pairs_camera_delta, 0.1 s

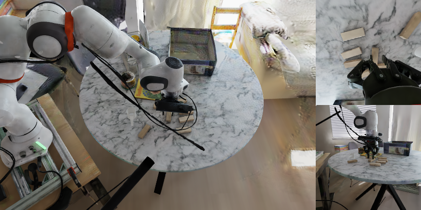R 51 41 1109, -3 61 80, -100 -9 3, 42. Camera 942, 0 -60 -80

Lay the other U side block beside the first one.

position x=+8 y=+4 z=+7 rotation rx=+0.7 ry=+0.9 rz=-0.9 grip=+1
